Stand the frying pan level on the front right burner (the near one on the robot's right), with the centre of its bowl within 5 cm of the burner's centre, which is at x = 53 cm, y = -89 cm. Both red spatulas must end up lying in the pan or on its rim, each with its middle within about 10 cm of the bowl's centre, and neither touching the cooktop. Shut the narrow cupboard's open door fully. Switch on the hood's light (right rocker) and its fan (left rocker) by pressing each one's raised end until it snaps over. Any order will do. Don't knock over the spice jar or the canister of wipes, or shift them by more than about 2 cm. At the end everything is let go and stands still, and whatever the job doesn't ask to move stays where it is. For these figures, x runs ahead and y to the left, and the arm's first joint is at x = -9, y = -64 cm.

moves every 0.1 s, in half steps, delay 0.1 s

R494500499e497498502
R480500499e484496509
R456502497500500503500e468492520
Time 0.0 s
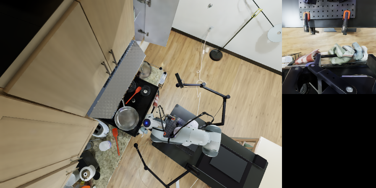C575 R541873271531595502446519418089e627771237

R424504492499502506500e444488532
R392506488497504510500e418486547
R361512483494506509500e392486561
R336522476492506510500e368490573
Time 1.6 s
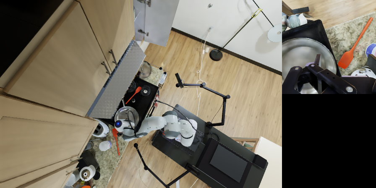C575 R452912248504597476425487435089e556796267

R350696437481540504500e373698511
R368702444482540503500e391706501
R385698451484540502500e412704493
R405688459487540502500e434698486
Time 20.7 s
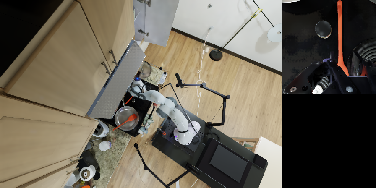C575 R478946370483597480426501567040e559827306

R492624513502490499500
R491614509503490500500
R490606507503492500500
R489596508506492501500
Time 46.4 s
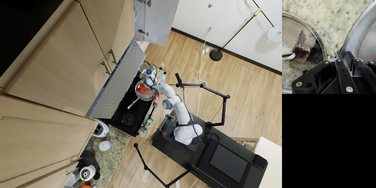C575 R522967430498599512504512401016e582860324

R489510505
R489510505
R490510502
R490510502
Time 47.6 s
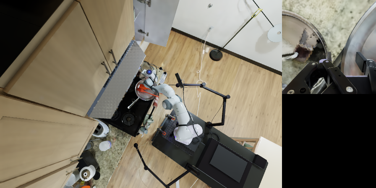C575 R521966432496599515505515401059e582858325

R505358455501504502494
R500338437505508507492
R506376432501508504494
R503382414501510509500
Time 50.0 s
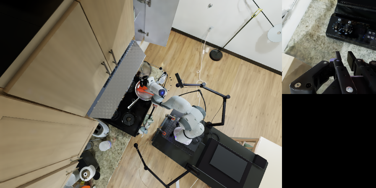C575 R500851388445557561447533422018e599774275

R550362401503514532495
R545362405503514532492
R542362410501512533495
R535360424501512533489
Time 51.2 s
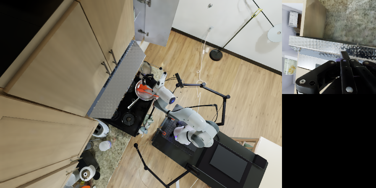C575 R503785374434522572429511431000e615769249

R430382578491502519500
R420408574493500515500
R417432566494500509500
R423454554495500506500
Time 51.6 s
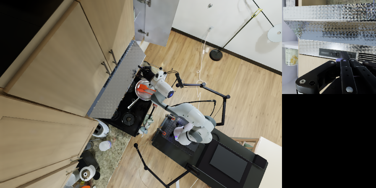C575 R494766384433517572427503431000e610769258

R435468546
R451476534
R461482528
R467488523
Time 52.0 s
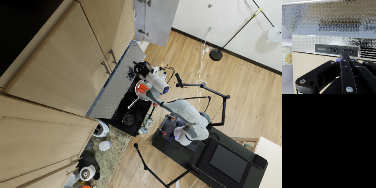C575 R487763389432517572427501431000e604770264

R472492520
R474494516
R476496514
R478496513
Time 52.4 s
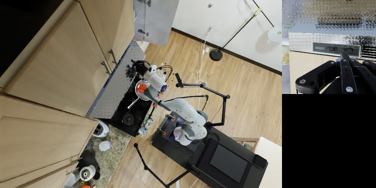C575 R483761391432516572427501431000e600771267

R479496512
R481498511
R486498508
R491500504
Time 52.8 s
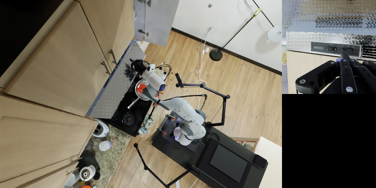C575 R481761393432516572427502431000e598772269

R494500502
hold
hold
hold
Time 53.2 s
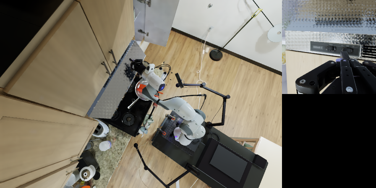C575 R480760393432516572427502431000e597773269

hold
hold
hold
hold
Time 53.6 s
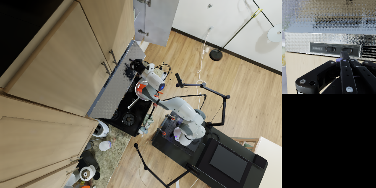C575 R480761393432518572427500431000e597773269

hold
hold
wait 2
R483498507
R465496513
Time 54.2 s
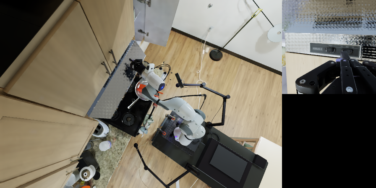C575 R480761393432518572427500431000e596773269

R452498519
R445498526
R451498527
R458496527
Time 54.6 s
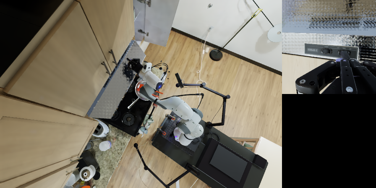C575 R474761395432519571428502431000e592774272

R469494522
R475494517
R482494515
R485494513
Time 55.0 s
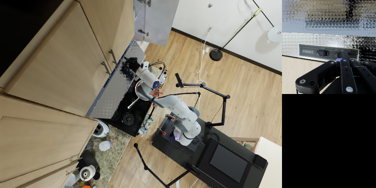C575 R469761398432518571428503431000e588777275

R486496512
R488496511
R488498511496502505500
R486498512496502505500
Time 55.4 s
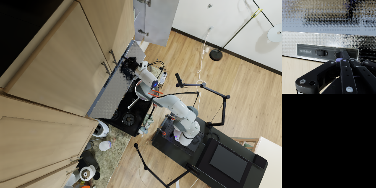C575 R467760398432518571428503431000e586778276

R500500500500500500500
hold
hold
hold
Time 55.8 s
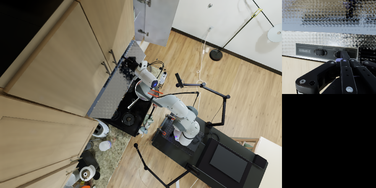C575 R467760398432518571428503431000e586778276

hold
R518502502500502503500
R534504503496502505500
R554504521496502505500
R572504537
R564504543
R547502543
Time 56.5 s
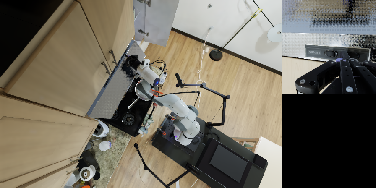C575 R472761403433519572427500432000e587778277

R517500525
R495498513
R483498507
R479496508
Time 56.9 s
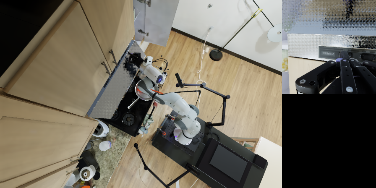C575 R476761408433519572427500432000e588778279

R482496510
R484494509
R487494506
R489494505
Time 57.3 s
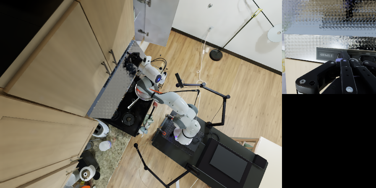C575 R474762409432518571427500431000e586780281

R489494505
R491494504
R491494504
R489494505
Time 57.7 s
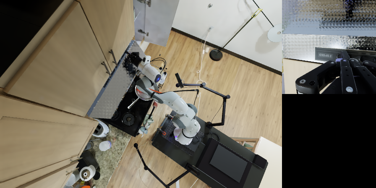C575 R473761409432518571428500431000e586780282

R486494508
R486496508
R484496509
R482496510
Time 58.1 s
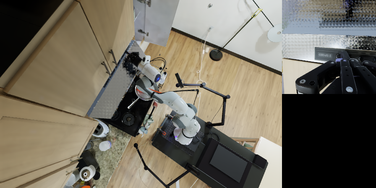C575 R473761409432519571428500431000e586780282

R482496510
R482496510
R500496500
R519496492
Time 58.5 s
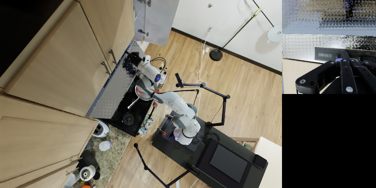C575 R473761409432519571428500431000e586780282

R543494475502502503540
R561492462502502503540
R572494449501500502540
R570498443500500500532
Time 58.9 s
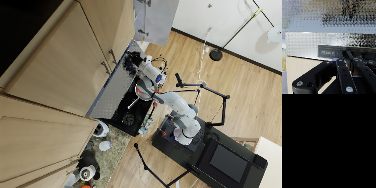C575 R476760409433517572427500431017e588779280

R561498440499500498540
R549502441499500498540
R539504448499500498540
R534506454500500500540
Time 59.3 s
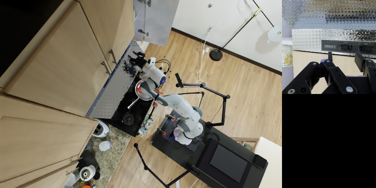C575 R482758403432518571427500431058e594775274

R531504461500500500531
R529504465500500500522
R527502466500502500513
R527500466
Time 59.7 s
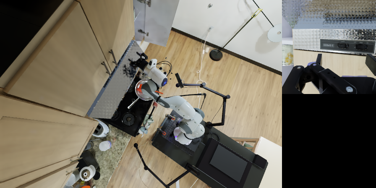C575 R484757400432518571428500431089e596773271

R524502468
R522502475
R519504479
R516504481
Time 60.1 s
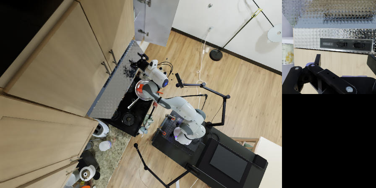C575 R486757398432518571428500431089e598772269

R516506484
R514504485
R512504486
R509504489
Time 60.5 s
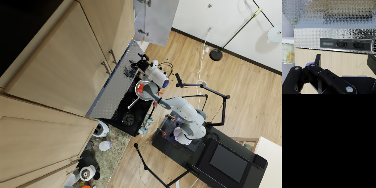C575 R487757397432518572427500431089e598772269

R507502493
R503502498
hold
R498500504
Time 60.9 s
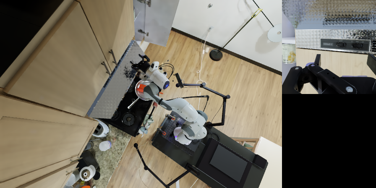C575 R488758396433518572427500432089e600771267

R495498503
R495498503
R495498503
R496498505
R498498504
R498498504
R498498504
R498498504
R498498504
R498498504
R498498504
R498498504
R498498504
R497496502
hold
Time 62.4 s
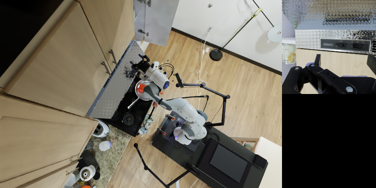C575 R488758396433518572427500432089e600772267

hold
hold
hold
hold
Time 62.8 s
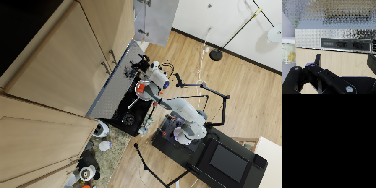C575 R488757396433518572427500432089e600772268

R532518539498504497500e500502507
R622558632489520488500e502508530
R750610737479536478500e509516562
R721596707481532479500e507514556
R646560632488520486500e504512541
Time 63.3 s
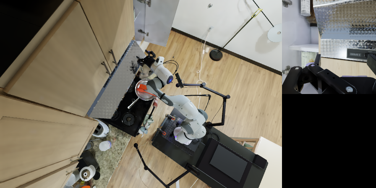C575 R514769421446528579418501443089e600773272

R694578640482520488500e512516552
R781610664474524487500e527522566
R757594642478522489500e526520558
R672558592487514492500e517514542
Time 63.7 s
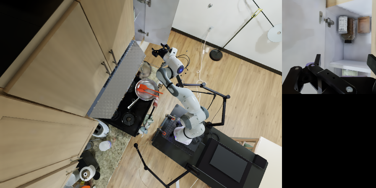C575 R543781440456537582412501453089e603775279

R657554571487510495500e522516541
R629548551489504498500e519514533
R608538539490504500500e518510526
R565520523
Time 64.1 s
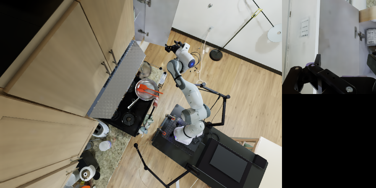C575 R571790452465544583408501461089e606777285

R512504506
R486498498
R484498494
R489500495
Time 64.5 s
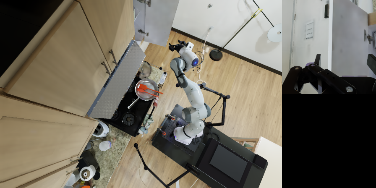C575 R577792454466545582408500462089e608778287

R495500496
hold
hold
hold
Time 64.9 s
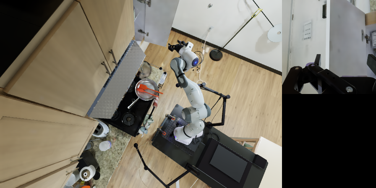C575 R576791454465545582408500460089e608778287

hold
R497518520503498500500
R490534539507496503500
R485552559511494505500
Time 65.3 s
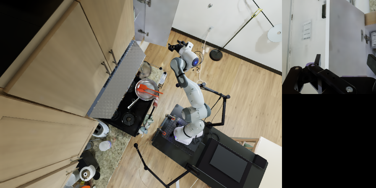C575 R575792454464545581409500459089e607778288

R485560576516496506500
R488560584516498506500
R489556588518498505500
R488550591519498506500
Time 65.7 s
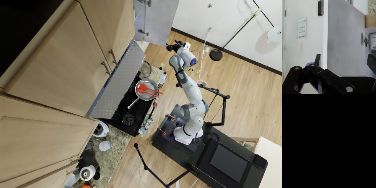C575 R572804464458540582411499455089e607784298

R490538583517500507500
R486526588517502507500
R481516591515502507500
R473504597515504507500
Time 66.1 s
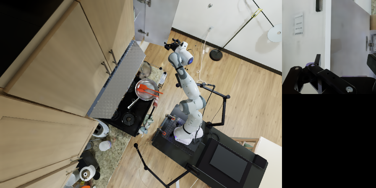C575 R569810473455535583412500453089e606792307

R468498601515504507500
R457496574513504505500
R447496547513502505500
R446494504511500505500
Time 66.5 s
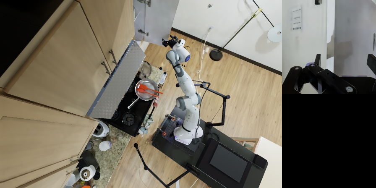C575 R563811483454529584412500452089e603804316

R453488472510502503500
R454486442508498504500
R443490415504494502500
R439492403502490499500
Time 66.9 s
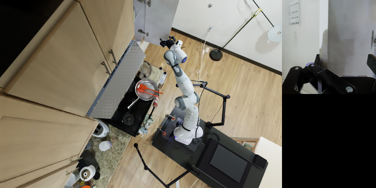C575 R558811483454522586412499453089e602806317

R431496392499490496500
R429502389498490494500
R431510387498492494500
R430520393497492492500
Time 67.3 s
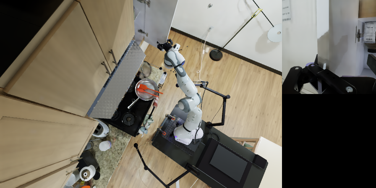C575 R549809473449518584414498448089e605798312

R430528397499492491500
R429534406500490493500
R425542414500490493500
R426546422500490493500
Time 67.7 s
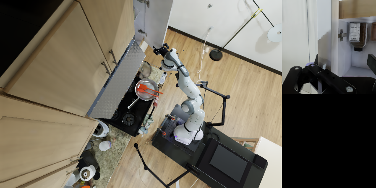C575 R537810459444516581417498444089e608793308

R429550430500492493500
R426548440501492494500
R424544444503492493500
R422546445503492493500
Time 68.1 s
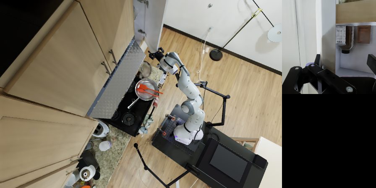C575 R526815453441515579420497441089e607793308

R420548449501492494500
R421552453501490494500
R423554456501490494500e448488475
R423556466501490494500e443498481
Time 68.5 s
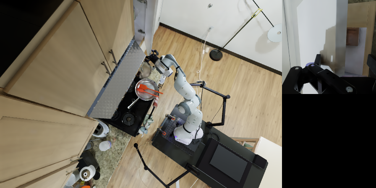C575 R512821448437512576423499436089e600793306

R419558471499492496500
R427550476497492500500
R432548487497494500500
R437546500497494500500e450530508
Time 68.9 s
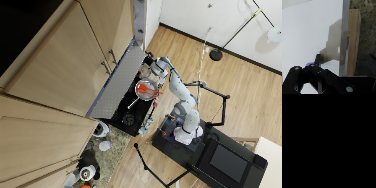C575 R500825445433511574426500433089e593794306

R456538507e455526505
R456534511497496500500
R458530510
R468524510
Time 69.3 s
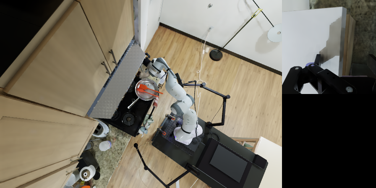C575 R493829445431509572428500431089e588798307

R474524511496498498500
R475524513495498496500
R478524513495498496500e467528506
R479522512495498496500e467528506
